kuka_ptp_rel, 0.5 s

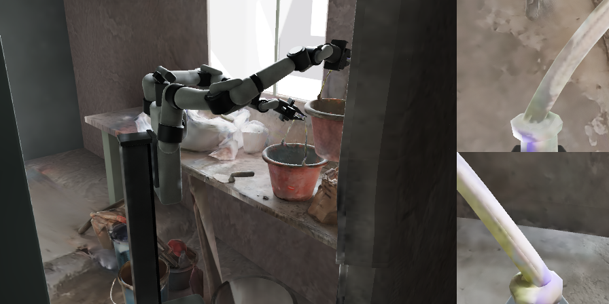R joints -80 67 -32 -72 0 -15 -47, 579 -391 641, 94 17 -31, 30 6 95, 14. L joints -90 15 -75 -92 16 48 -8, 576 -116 367, 85 -30 -44, -43 10 -90, 15. Camera -366 -1569 827, 35 87 -34, 93 -38 0

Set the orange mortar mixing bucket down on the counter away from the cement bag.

R: GRIP(0.0)
L: PTP_REL {A1 1.88, A2 -2.71, A3 1.02, A4 4.73, A5 -3.03, A6 -2.01, A7 0.83}
L: GRIP(12.2)
